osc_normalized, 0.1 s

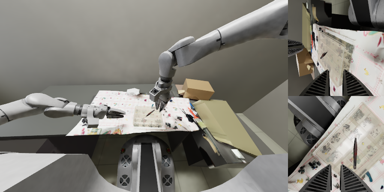R 253 -83 151, 1 0 -100, 74 67 1, 19. L 233 175 113, 26 -82 -52, -9 51 -85, 29. Base. Camera -108 26 596, 75 0 -67, 0 -100 1

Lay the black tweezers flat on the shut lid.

[0.002, 0.000, 0.005, 0.000, 0.000, 0.000, 0.66, 0.000, 0.000, 0.000, 0.000, 0.000, 0.000, 0.52, 0.000, 0.000, 0.000]
